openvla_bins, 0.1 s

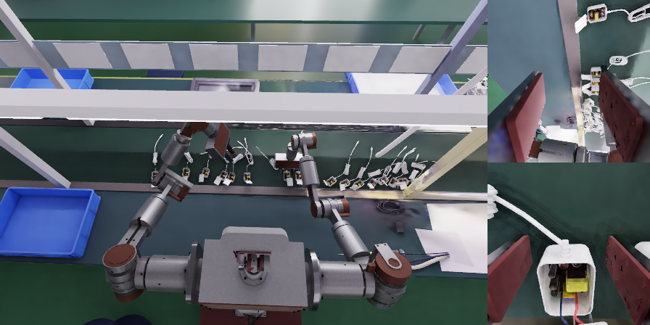R 240 51 1548, 2 50 87, 100 2 -3, 50. L -58 -31 1258, 43 55 71, 16 -83 54, 36. Camera 1393, -2 -50 -86

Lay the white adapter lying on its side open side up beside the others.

129 128 128 128 128 128 150 128 128 128 128 128 128 103
